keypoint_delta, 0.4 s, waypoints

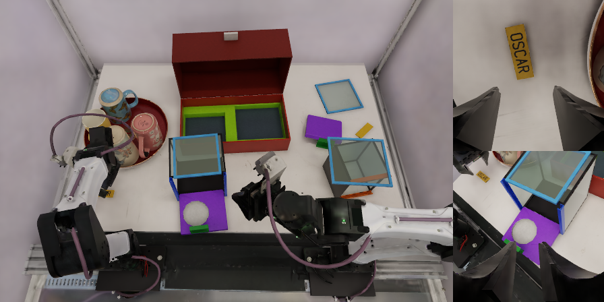R 25 711 281, -69 32 65, 73 25 64, 27. L -396 906 391, -53 84 12, 24 1 97, 61. Camera 981, -1 87 49, 100 1 0

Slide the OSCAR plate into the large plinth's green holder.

R490476499528486545547494530 L484541508457481477488483482
